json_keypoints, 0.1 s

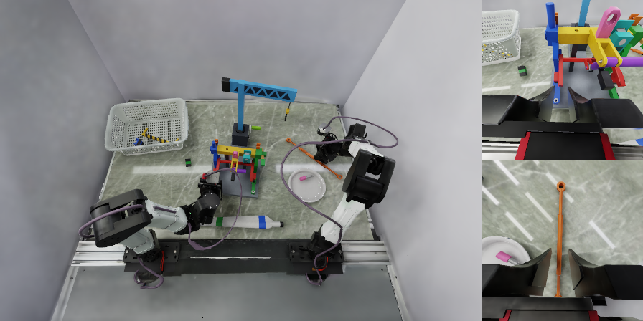R 416 -374 49, 50 54 -68, 74 -67 1, 38. L 259 79 96, 98 -12 -18, -12 -99 1, 30. Camera -150 -2 952, 50 -2 -86, 0 -100 2
{"right": {"points": [356.3, -438.6, 130.1, 394.2, -354.1, 48.4, 437.4, -393.3, 48.7]}, "left": {"points": [142.2, 94.0, 117.2, 256.3, 54.7, 96.2, 262.4, 103.9, 95.6]}}

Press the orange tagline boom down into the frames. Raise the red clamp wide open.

{"right": {"points": [358.4, -433.2, 116.0, 396.4, -352.3, 30.9, 438.1, -392.2, 31.1]}, "left": {"points": [157.4, 92.2, 113.3, 271.9, 53.6, 92.6, 277.7, 103.0, 92.5]}}
